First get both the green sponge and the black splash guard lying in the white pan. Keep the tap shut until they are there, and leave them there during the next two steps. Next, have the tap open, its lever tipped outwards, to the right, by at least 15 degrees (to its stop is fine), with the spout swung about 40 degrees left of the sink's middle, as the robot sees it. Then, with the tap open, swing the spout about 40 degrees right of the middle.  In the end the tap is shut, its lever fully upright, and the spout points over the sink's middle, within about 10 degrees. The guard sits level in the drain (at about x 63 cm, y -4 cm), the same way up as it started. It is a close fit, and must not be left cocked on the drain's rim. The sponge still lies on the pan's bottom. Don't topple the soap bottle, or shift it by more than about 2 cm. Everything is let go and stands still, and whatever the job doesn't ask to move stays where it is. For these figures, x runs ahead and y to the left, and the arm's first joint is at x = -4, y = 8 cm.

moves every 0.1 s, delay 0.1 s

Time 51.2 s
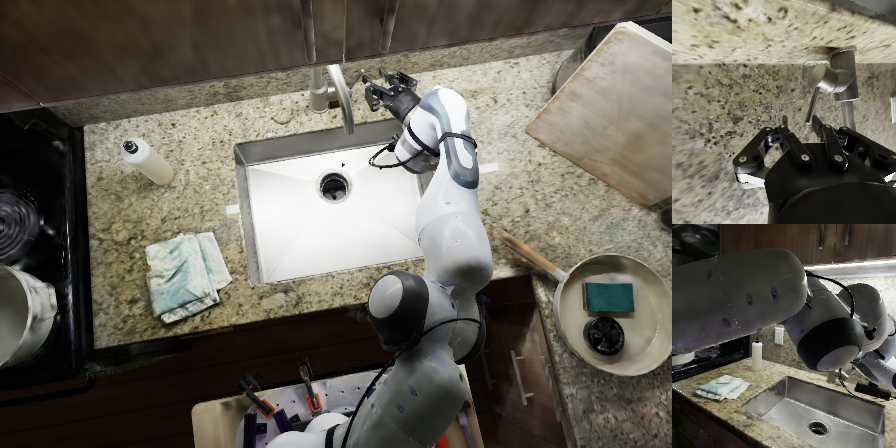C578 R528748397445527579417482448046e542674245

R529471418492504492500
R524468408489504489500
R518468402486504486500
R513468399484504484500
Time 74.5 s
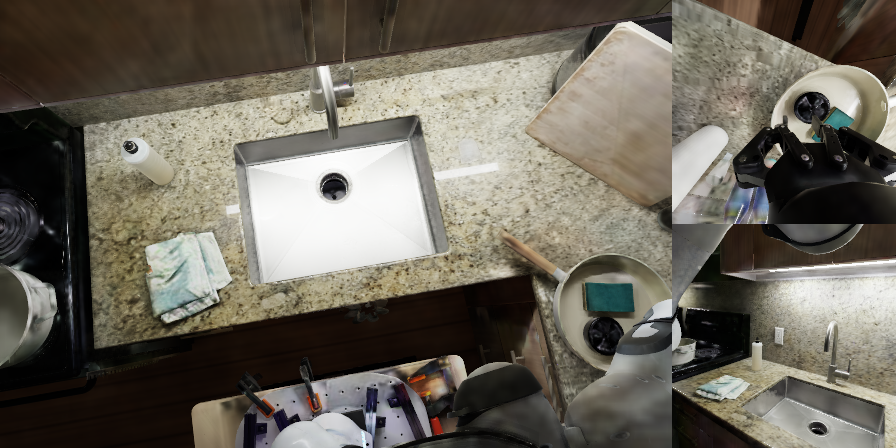C578 R670755228500600499451501587046e560644208

R501508504
R502501500
R502497499
R501496499
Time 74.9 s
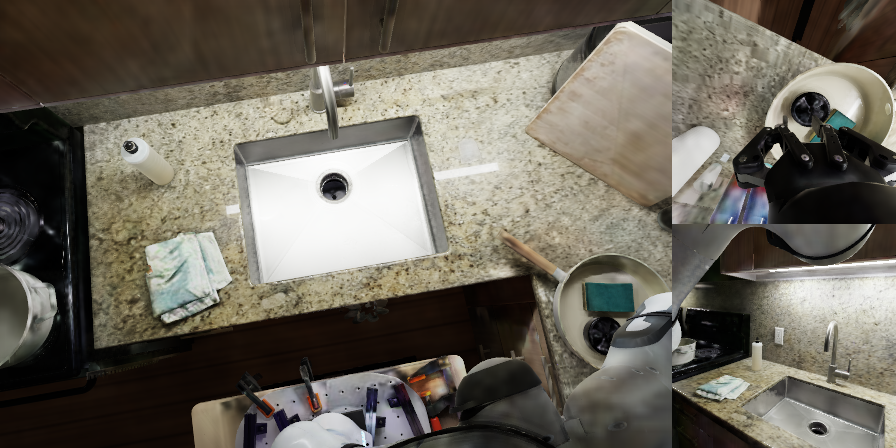C578 R671757229500600499450501587046e561646209

R499497499
R497498500
R497499501
R497499501
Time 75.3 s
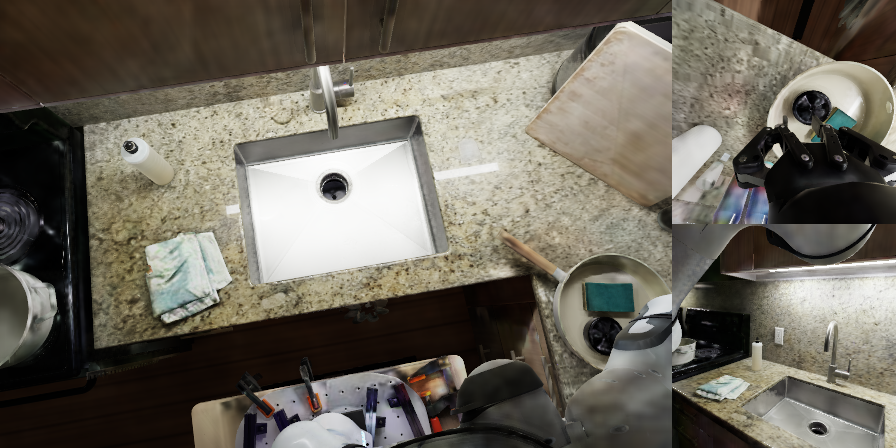C578 R671757229500600499450501587046e561646208

R497499500
R497498499
R497498499
R497499499
R497499499
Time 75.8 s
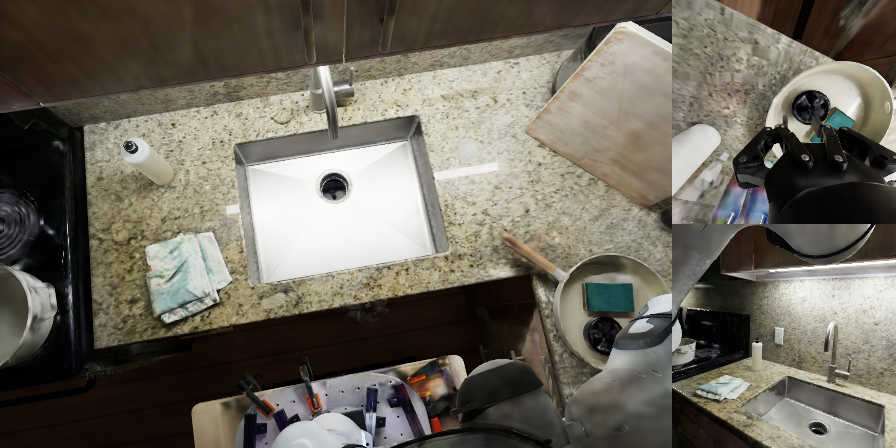C578 R671757229500600500450500586046e561646208

R497500499
R498500499
hold
hold
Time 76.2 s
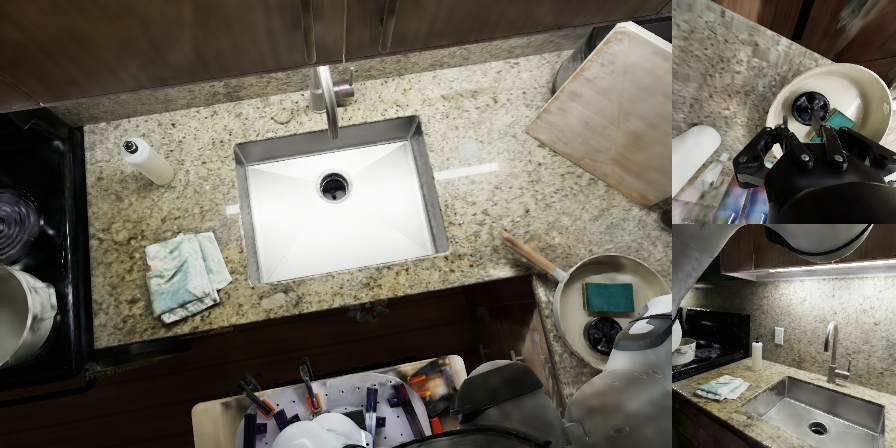C578 R670756229500600500450500586046e561645208

hold
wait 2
R502514500500500500495
R502524500500500500495
R503532499
